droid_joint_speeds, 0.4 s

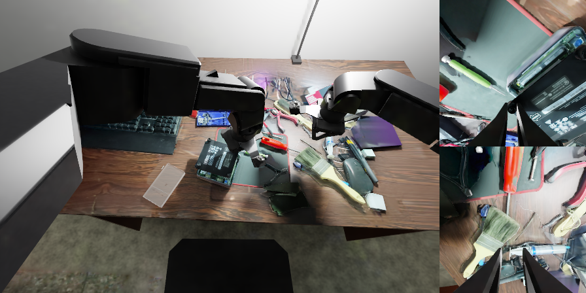R joints -46 41 62 -79 -51 43 77, 539 -249 114, 0 1 -100, 97 -25 -1, 24. L joints 69 0 -107 66 4 -68 -20, 515 -20 67, 3 6 -100, -43 90 4, 10. Torso joints 20. Base. Camera 218 27 603, 49 2 -87, 1 -100 -1

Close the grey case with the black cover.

[0.00, 0.00, 0.00, 0.00, 0.00, 0.00, 0.00, 0.75, -0.02, 0.00, 0.00, -0.01, 0.00, 0.00, 0.00, 1.00, 0.000, 0.000, 0.000, 0.000]
